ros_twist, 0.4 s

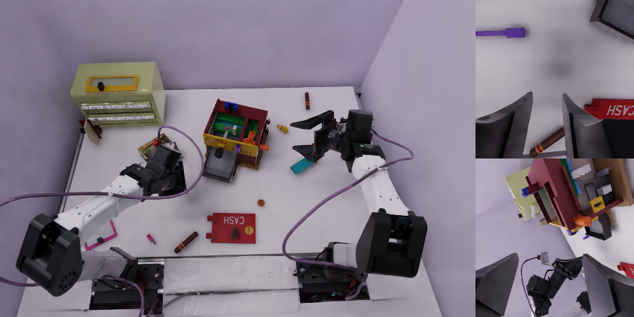R 354 -213 223, 66 57 -49, -48 -18 -86, 75. L 249 159 86, 47 -14 -87, 7 -98 19, 35. Camera -156 -6 958, 51 -3 -86, -4 -100 1

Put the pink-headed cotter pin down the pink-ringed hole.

right_twist: {linear: {x: 0.000, y: 0.000, z: 0.000}, angular: {x: 0.00, y: 0.00, z: 0.00}}
right_gripper: {position: 0.075}
left_twist: {linear: {x: -0.071, y: 0.092, z: -0.009}, angular: {x: -0.07, y: 0.59, z: 0.32}}
left_gripper: {position: 0.035}
